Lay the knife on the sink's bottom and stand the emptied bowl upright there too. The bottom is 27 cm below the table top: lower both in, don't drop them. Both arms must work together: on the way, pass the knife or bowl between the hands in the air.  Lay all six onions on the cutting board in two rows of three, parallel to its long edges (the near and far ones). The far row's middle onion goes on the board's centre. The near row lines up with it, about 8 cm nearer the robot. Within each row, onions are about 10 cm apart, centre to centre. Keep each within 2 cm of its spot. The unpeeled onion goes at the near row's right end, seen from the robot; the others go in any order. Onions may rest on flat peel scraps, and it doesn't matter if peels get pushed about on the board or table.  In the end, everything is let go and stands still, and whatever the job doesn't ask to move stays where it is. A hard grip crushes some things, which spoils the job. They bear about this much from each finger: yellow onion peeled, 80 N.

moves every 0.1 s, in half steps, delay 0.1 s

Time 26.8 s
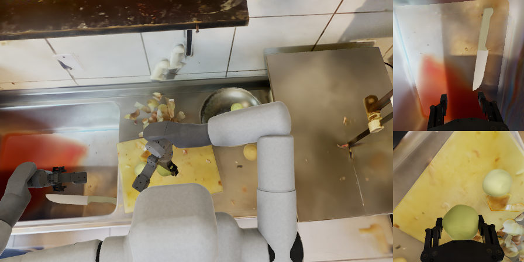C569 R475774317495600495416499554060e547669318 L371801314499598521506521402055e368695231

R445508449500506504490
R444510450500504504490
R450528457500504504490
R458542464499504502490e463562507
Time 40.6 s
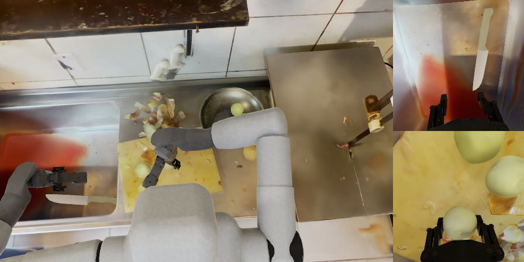C569 R477792328492600505411490545056e550685322 L371801314499598521506521402055e368695231

R497510501
R500506500
Re504510502
Re504510502
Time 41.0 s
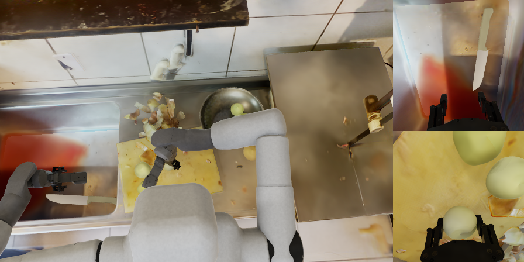C569 R476793328492600505411490545056e550687323 L371801314499598521506521402055e368695231

hold
hold
hold
hold
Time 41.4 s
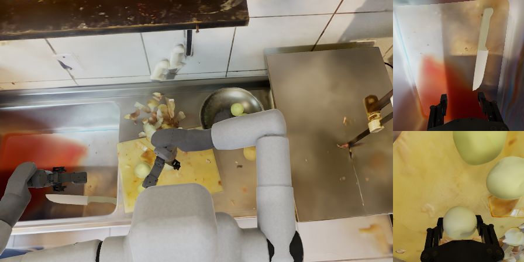C569 R476793328491600505411490545056e550688323 L371801314499598521506521402055e368695231

hold
R500500500500498500517
R501500498500498500517
R501500498500500500514
hold
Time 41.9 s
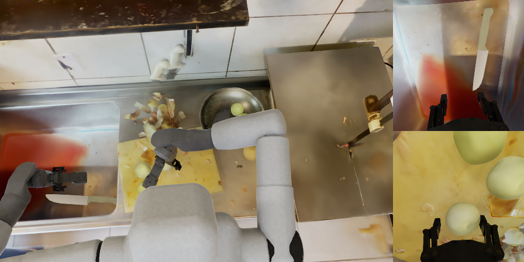C569 R476793328492600505411490545069e550688323 L371801314499598521506521402055e368695231

hold
hold
hold
R501464498
R505428498
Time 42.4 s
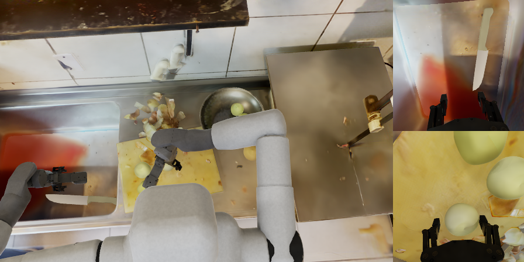C569 R477792327492600505411491545070e551687323 L371801314499598521506521402055e368695231

R514414513500498500500
R524420523501496498500
R536448536501496494500
R543472544501494494500
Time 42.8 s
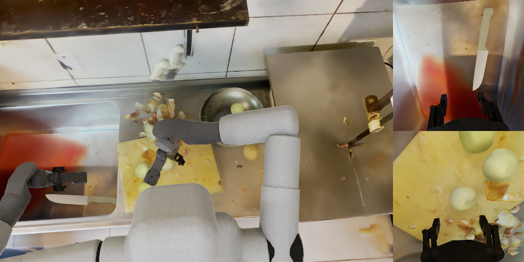C569 R481776330494600503410493542070e557678321 L371801314499598521506521402055e368695231

R549492551502494492500
R552500552500494491500
R550502552500494491500
R552502552500496491500
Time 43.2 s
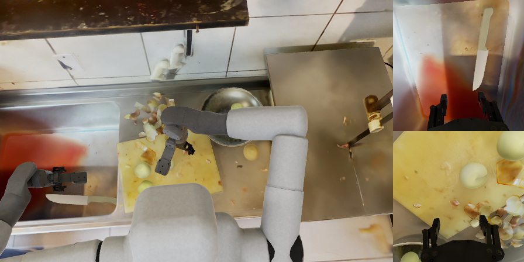C569 R490775339499600503407498538070e560675320 L371801314499598521506521402055e368695231

R551502550500494491500e501480494
R552502552500494491500e496476494
R553500555500494491500
R550502552500494491500
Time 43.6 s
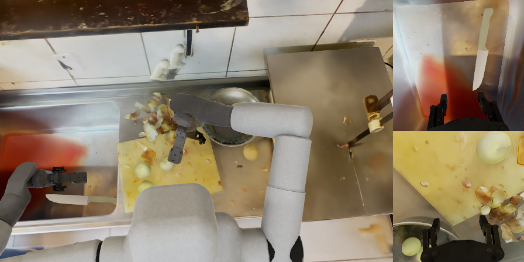C569 R501775350505600502405504532070e561673319 L371801314499598521506521402055e368695231

R553502551500496491500
R552504548500494491500e494494499
R551504550500494491500e491494500
R550500552500494491500
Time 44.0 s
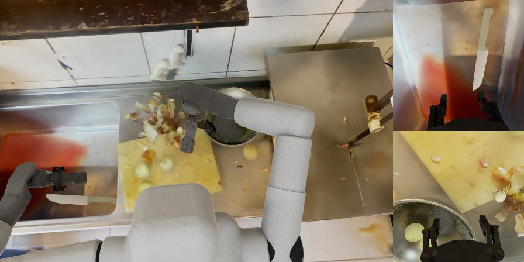C569 R510776358510599501404510528070e561673319 L371801314499598521506521402055e368695231

R551502550500494491500
R552504548500494491500
R552504548498494490500
R550504549498494490500
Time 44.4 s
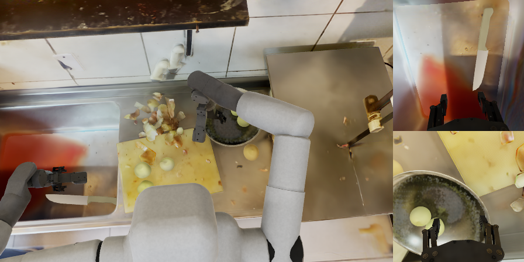C569 R521776369516599502404516522070e561674320 L371801314499598521506521402055e368695231

R551504550500494491500
R552504548500494491500
R540504537499496493500
R532504531499496493500
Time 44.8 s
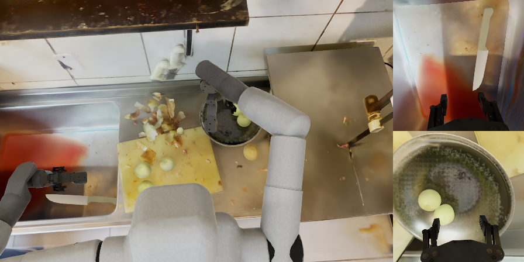C569 R531776378522598502404521518070e559678321 L371801314499598521506521402055e368695231

R529502528501496494500
R528502525500496496500
R521502521
R516502517500498496500
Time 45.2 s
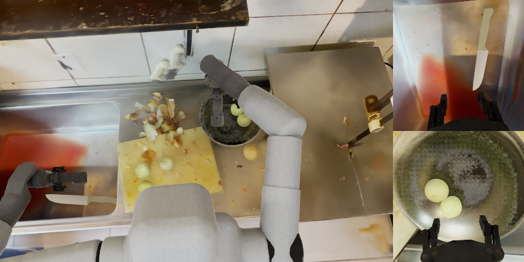C569 R536777384525597502404525514070e558681322 L371801314499598521506521402055e368695231

R514502513
R512502512e501514503
R512500512501498498500
R507502508
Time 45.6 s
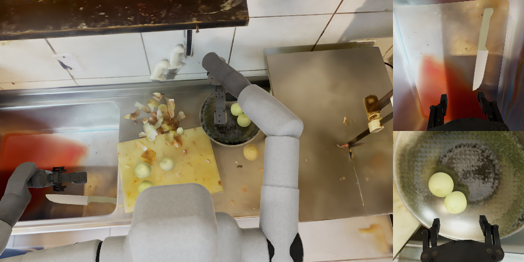C569 R539777386528596502405527513070e557683322 L371801314499598521506521402055e368695231

R509500509498498499500
R507500508
R502500505
hold
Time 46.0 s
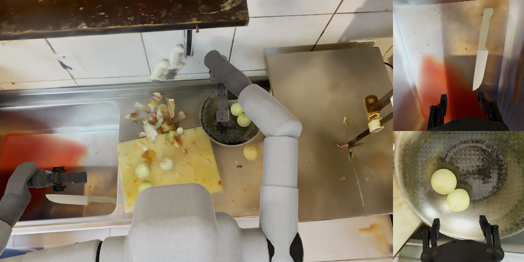C569 R541777388528596502405528512070e556685322 L371801314499598521506521402055e368695231

hold
hold
R506530501
R515554501
R518550495
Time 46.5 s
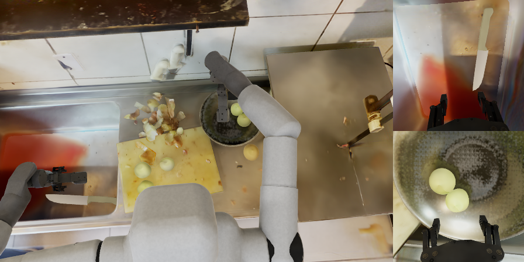C569 R542780389528596502404527512070e556687322 L371801314499598521506521402055e368695231

R513540497
R513536502
R513536500e509532500
R509528500e509528500
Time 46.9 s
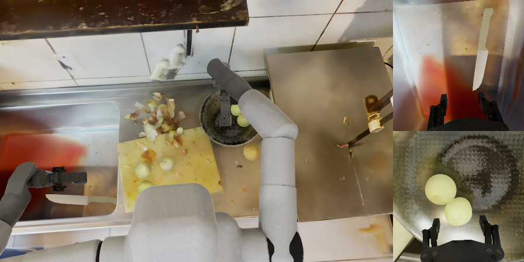C569 R545789388528596502405528512070e556692323 L371801314499598521506521402055e368695231

R504524497
R504518500
R504514500
R504514500
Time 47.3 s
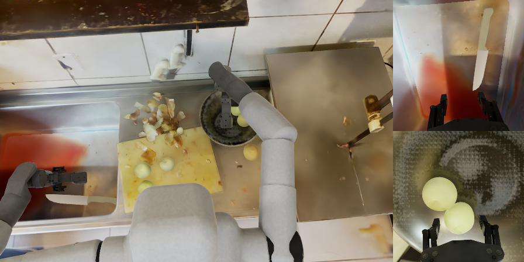C569 R546793388528596502405527512070e557696323 L371801314499598521506521402055e368695231

R504514500
R506514501
R504510502
R502504501
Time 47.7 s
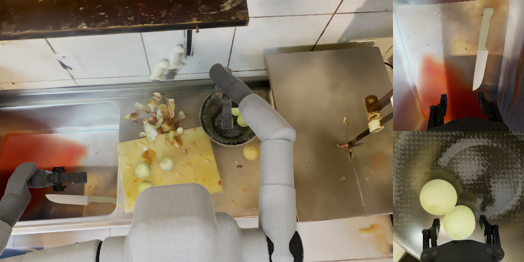C569 R547796388528596502405527512070e556698323 L371801314499598521506521402055e368695231

hold
hold
hold
R502500501501500498460
R500500500501500498460
